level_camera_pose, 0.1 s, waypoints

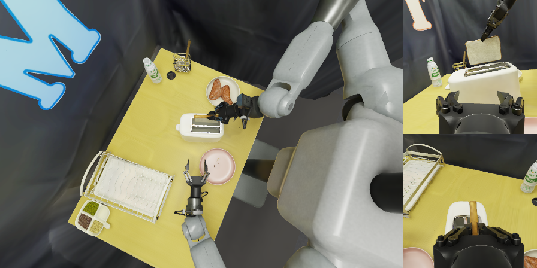R 25 691 183, -68 73 3, 5 0 100, 11. L -22 778 -12, 3 20 98, 98 19 -7, 80. Camera 953, 0 99 15, 100 0 0
R506673296432573503505500600011 L494694247503520598598519493080

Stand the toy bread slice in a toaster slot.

R506676296431573502503500600011 L494694247503519598598519494080
